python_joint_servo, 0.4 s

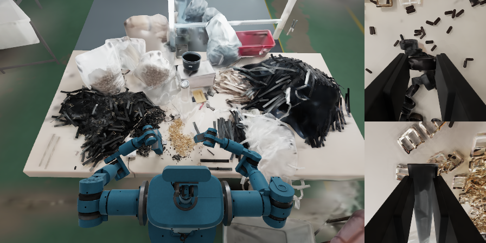R joints 145 -89 23 88 38 -95 51, 502 -130 62, 29 11 -95, -34 94 1, 15. L joints -120 -87 149 -107 -33 106 13, 431 153 59, 3 -20 -98, -99 -12 -1, 22. Camera -148 22 1396, 51 -1 -86, 1 -100 1
right.servo_j([2.523, -1.550, 0.395, 1.535, 0.660, -1.664, 0.896])
right.gripper.move(0.015)
left.servo_j([-2.087, -1.519, 2.593, -1.871, -0.568, 1.854, 0.221])
left.gripper.move(0.022)

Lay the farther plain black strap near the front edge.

right.servo_j([2.465, -1.482, 0.342, 1.791, 0.819, -1.627, 0.325])
right.gripper.move(0.008)
left.servo_j([-1.920, -1.521, 2.689, -2.146, -0.463, 2.011, 0.178])
left.gripper.move(0.015)
